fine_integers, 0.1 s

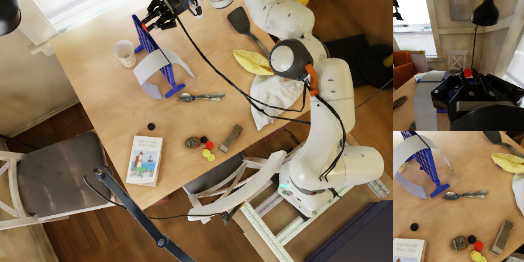R 770 138 282, 3 99 -12, 100 -3 -1, 31. Camera 161 366 1236, 19 -13 -97, -60 -80 -1
76977,13830,28227,-13239,-12712,-11653,3057

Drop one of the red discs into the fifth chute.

76870,14290,27731,-13506,-12825,-11679,4
